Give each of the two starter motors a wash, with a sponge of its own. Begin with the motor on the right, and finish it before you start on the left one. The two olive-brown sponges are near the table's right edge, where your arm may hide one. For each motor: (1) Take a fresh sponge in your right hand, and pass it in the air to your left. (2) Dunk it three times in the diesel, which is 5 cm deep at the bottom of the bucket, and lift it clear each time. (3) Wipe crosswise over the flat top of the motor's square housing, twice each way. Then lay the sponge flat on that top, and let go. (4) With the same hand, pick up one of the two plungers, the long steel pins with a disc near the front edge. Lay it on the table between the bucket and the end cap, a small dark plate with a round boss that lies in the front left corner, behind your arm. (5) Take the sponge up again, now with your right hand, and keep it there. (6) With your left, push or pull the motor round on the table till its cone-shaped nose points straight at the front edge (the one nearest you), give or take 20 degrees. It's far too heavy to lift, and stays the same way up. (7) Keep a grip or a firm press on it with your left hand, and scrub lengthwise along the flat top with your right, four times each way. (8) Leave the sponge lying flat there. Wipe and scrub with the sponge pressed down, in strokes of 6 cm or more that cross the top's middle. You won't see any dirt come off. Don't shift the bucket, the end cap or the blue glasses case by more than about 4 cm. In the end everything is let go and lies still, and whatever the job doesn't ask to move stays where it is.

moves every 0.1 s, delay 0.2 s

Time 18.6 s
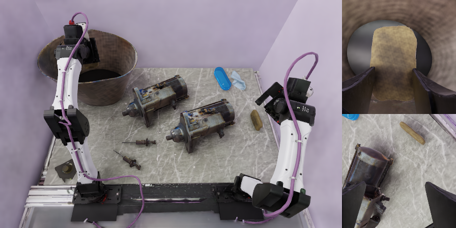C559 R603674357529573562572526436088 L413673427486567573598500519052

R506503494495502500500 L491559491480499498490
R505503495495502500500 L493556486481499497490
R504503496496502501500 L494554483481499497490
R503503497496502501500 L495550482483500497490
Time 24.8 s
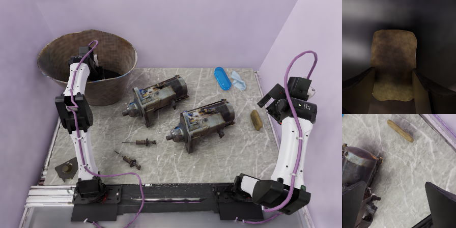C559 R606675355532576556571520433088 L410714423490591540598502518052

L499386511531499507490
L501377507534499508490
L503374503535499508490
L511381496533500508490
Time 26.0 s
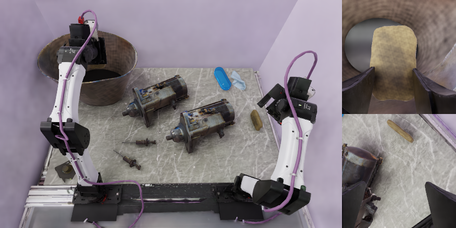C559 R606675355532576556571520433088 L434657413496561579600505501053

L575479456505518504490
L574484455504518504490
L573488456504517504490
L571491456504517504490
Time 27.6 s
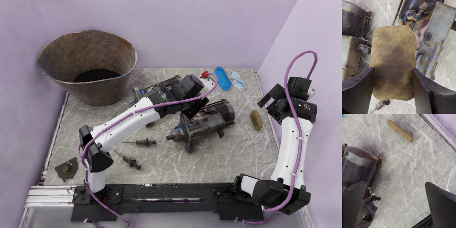C559 R606675355532576556571520433088 L530670361545569556563519425053

L569512472506514497490
L545520483506510496490
L529522493505506494490
L515509500505503493490
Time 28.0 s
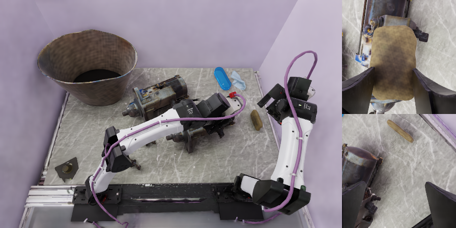C559 R606675355532576556571520433088 L552682349551572547547522415053

L510489501505501491490
L511465503506500488490
L508467502505500489490
L505468501505500491490
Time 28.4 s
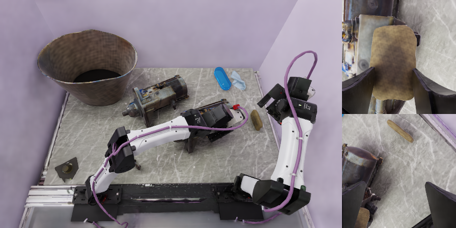C559 R606675355532576556571520433088 L554693349551573546544524414053

L505469500505500491490
L503471500504500492490
L503476499503500493490
L502487499502500496490
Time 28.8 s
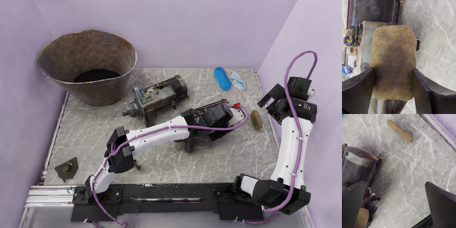C559 R606675355532576556571520433088 L555688349555569548546523414053

L502500499
L501509498
L500511498499500503490
L500509499499500503490
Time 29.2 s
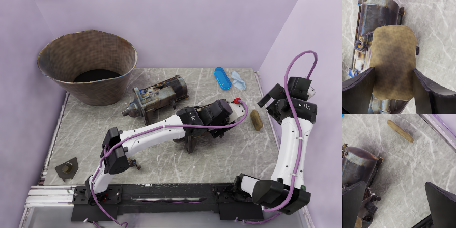C559 R606675355532576556571520433088 L556682350559564549547523415053

L500507500
L500507501
L500507501
L500507501
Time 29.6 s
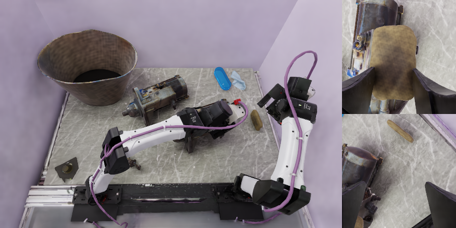C559 R606675355532576556571520433088 L556683349558565549546523414053

L500506501
L500504501
hold
L501495501
L501494501
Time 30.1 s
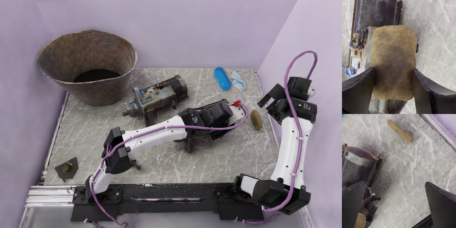C559 R606675355532576556571520433088 L556686349556567548546523414053

L501495501
hold
hold
hold
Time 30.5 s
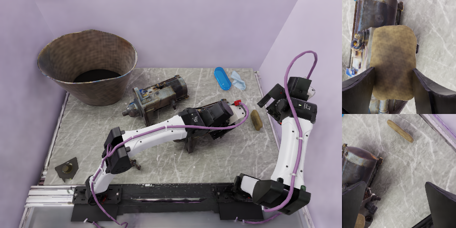C559 R606675355532576556571520433088 L556685349557566549546523414053

L502510500502500496490
L503521500503500494490
L502529501503500494490
L502521503503500494490
L503507504503500493490
L498514504501500497490
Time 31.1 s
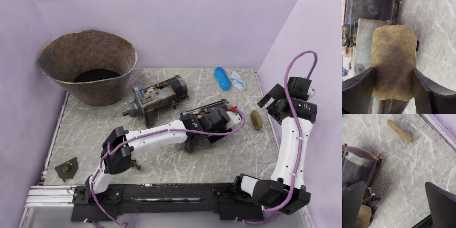C559 R606675355532576556571520433088 L556695349557566550547524415053

L490522502499500502490
L484530500497500507490
L481527506497499508490
L479524512497499508490
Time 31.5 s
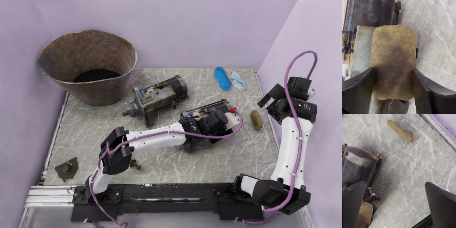C559 R606675355532576556571520433088 L557696350560561551548523415053

L473521527497498508490
L468517541497498508490
L463514552497497508490
L459513559498496509490
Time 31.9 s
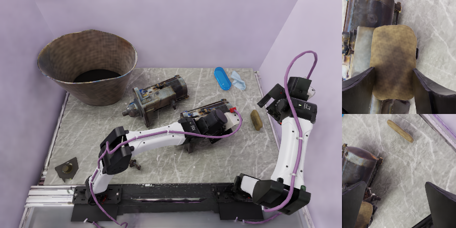C559 R606675355532576556571520433088 L557696351562561549546523414053

L460516554498495510490
L464522541497496511490
L480531509494501511490
L493537485493504511490
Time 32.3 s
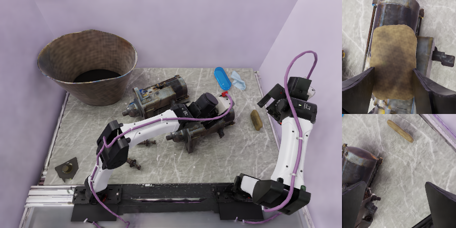C559 R606675355532576556571520433088 L550691368560560553550523417053

L500539466493505510490
L504541454493504510490
L508544442493504510490
L510546433492504510490
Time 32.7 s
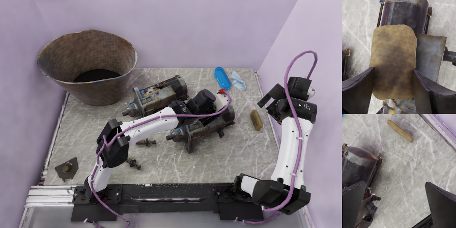C559 R606675355532576556571520433088 L550692368559560554550524417053

L505546440491503510490
L498545452491502510490
L486536484493498509490
L477528508495495508490
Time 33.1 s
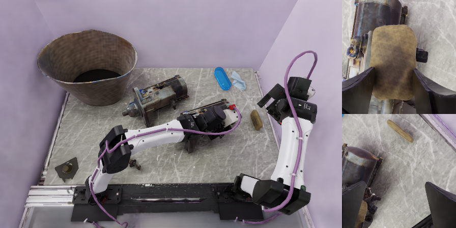C559 R606675355532576556571520433088 L557695352561560552546526415053

L471522527495495507490
L467518539495495507490
L463514550495495507490
L458512561496494508490
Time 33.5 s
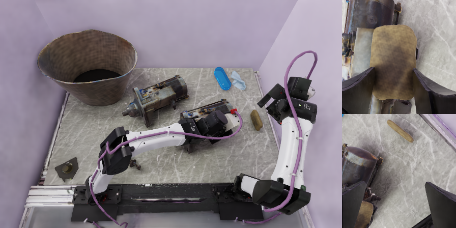C559 R606675355532576556571520433088 L558696351562561549545524414053

L458515557497494509490
L462521545497496511490
L480530510494501511490
L493537484493505511490
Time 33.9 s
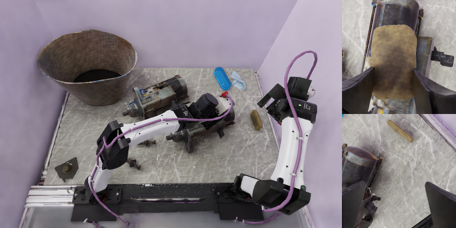C559 R606675355532576556571520433088 L550691368561559553551523417053

L501539465493505510490
L505541453493505510490
L509544441493504510490
L510546432492505510490
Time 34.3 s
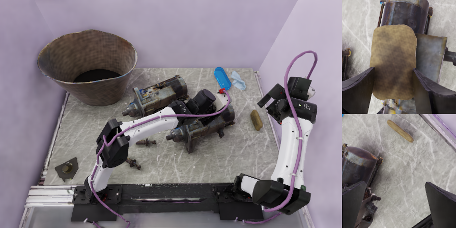C559 R606675355532576556571520433088 L550692368559560554551525417053

L505547439490504510490
L498545453491502510490
L489537476492497508490
L485530492493493506490
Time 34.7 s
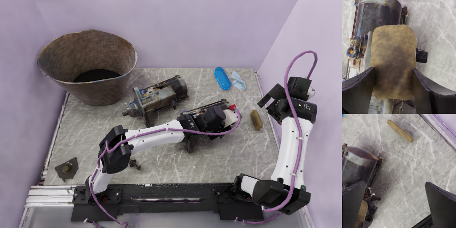C559 R606675355532576556571520433088 L557695352562560551545526415053

L485522504494488503490
L485516513496483501490
L485510521498479499490
L485505528500476498490
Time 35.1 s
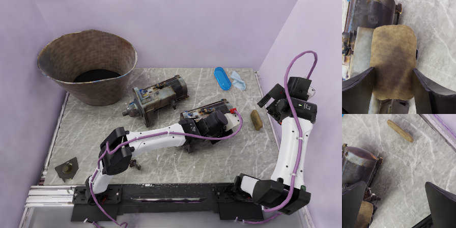C559 R606675355532576556571520433088 L558696350560560552549524416053

L486504528501478498490
L487504527501481499490
L487507521501486500490
L488508517500490501490
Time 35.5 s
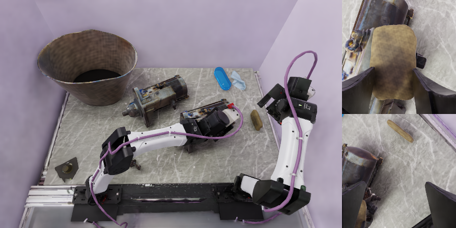C559 R606675355532576556571520433088 L557694354555557562563521425053

L489509513499493502490
L490509512499494502490
L491509511499495502490
L491509511499495502490
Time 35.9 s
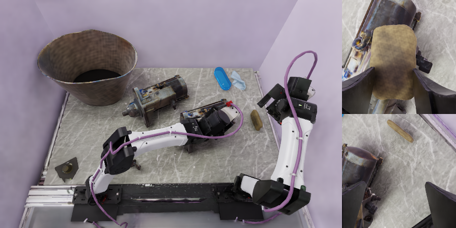C559 R606675355532576556571520433088 L556694356551556565567521429053

L492508510499496502490
L493508508499497503490
L494508505500498503490
L495508503500499503490
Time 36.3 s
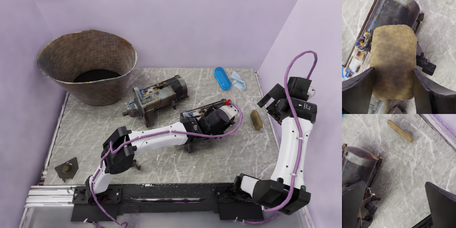C559 R606675355532576556571520433088 L555694358550555567570520431053

L495508501500499503490
L495508501499499503490
L496507500
L496507500
L496507500
L496507500
L496507500
L497505500
L498504500500500502490
L499501500500500501490
L500499500
L500498500500500500532
L500498500500500500532
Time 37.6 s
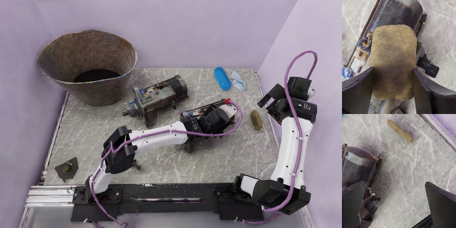C559 R606675355532576556571520433088 L555694359549555567570521432053

L501498500500500500532
L508490495501503496507
L514481490501504493500
L514478491502504492500
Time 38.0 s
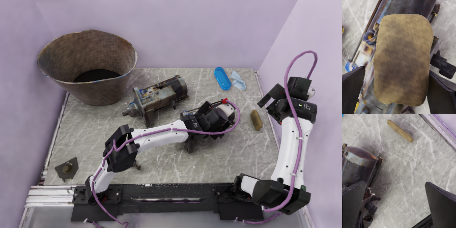C559 R606675355532576556571520433088 L551699362542560568571525434088

L513479493502504492500
L513479493502504492500
L511476492502503493500
L507474493501503495500
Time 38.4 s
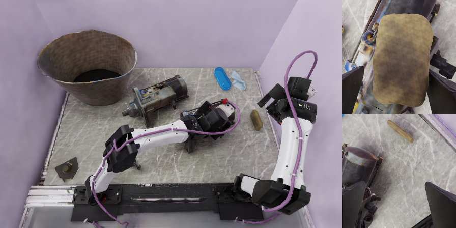C559 R606675355532576556571520433088 L552699361543559568571524434088

L502462493501502496500
L499449494501501497500
L493442493
L488441491499501500500
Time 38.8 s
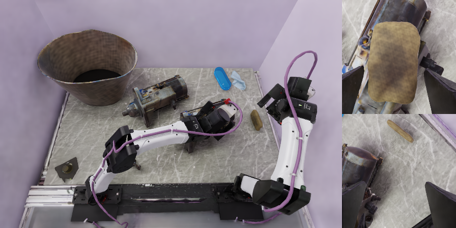C559 R606675355532576556571520433088 L555694360547557568571522433088

L471455489498504507500
L458469488497506513500
L436489486495510522500
L420501487494514528500
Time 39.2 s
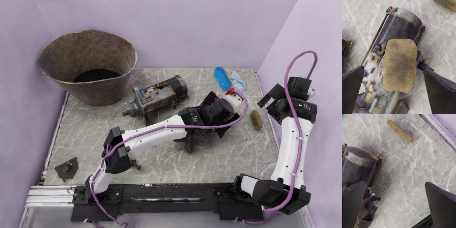C559 R606675355532576556571520433088 L554677358550554568570521432088

L408515488493517530500
L401528490492518532500
L403538489491520529500
L409542486490522525500
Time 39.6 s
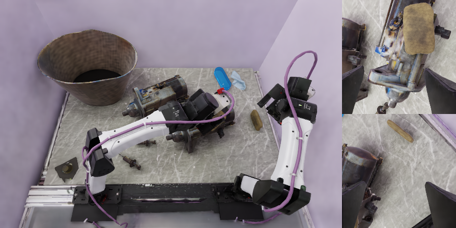C559 R606675355532576556571520433088 L534673354546565561557531424088

L413546485488524521500
L416546484488524518500
L420547484488524514500
L424550483488524511500
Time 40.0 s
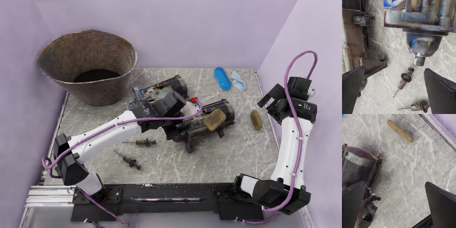C559 R606675355532576556571520433088 L503684352539579547534535413088

L427554482488524507500
L430556481488524504500
L436558481488524500500
L442557482489524497500
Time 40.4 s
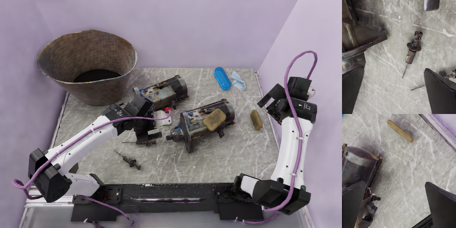C559 R606675355532576556571520433088 L477698349537586534518529406088

L472557487491521496500
L499555492494518496500
L516538494496515496500
L516524496496510496500
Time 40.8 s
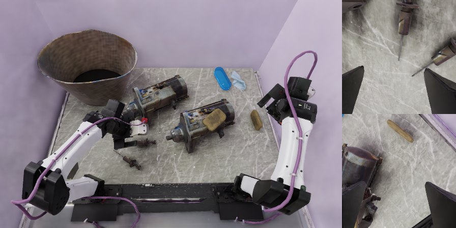C559 R606675355532576556571520433088 L461712347540589523507522403088

L510511496497506497500
L506508493496504497500
L504510490494503498500
L503511488493503499500
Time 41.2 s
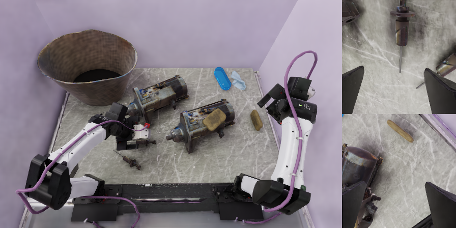C559 R606675355532576556571520433088 L464718348543588522499524403088

L502510488493502499500
L501509490494501500500
L500505492496501500500
L499503495497500500500
